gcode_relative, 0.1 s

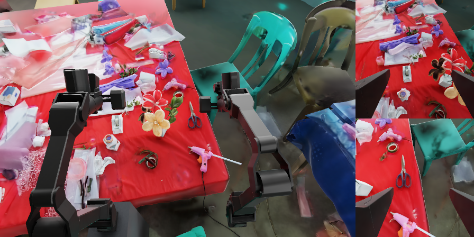R 403 -202 271, 60 6 -80, 3 -100 -5, 79. L 352 226 404, 76 -1 -64, 0 -100 1, 85. Camera -134 -24 975, 56 -1 -83, -3 -100 -1

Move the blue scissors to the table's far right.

T1 G91 G1 X-9.0 Y-3.9 Z22.8 A-0.2 B-2.2 C0.0 S85.7
T2 G91 G1 X0.0 Y0.0 Z0.0 A0.0 B0.0 C0.0 S85.8
